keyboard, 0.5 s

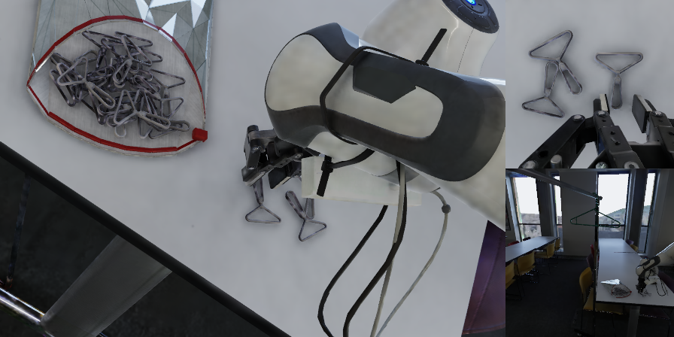R 378 675 432, -1 100 -1, -99 -1 -16, 31. Camera 696, 41 76 50, 88 -47 0

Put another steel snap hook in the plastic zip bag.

> f3 x1
